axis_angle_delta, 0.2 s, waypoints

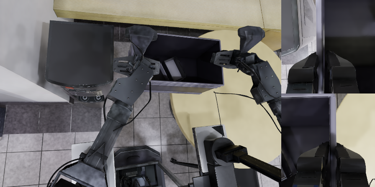R 402 -246 476, 56 -6 -83, -10 -99 1, 4. L 371 111 474, 43 -6 -90, -10 -100 2, 7. Camera 164 201 1048, 17 -19 -97, -9 -98 17

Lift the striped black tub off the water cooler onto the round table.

right position: -1.2 -6.9 -1.3; rotation: 0.36 -0.88 -0.32 1.8; gripper: 0.0
left position: -1.1 -6.9 -0.9; rotation: 0.01 -0.93 -0.36 1.6; gripper: 0.0
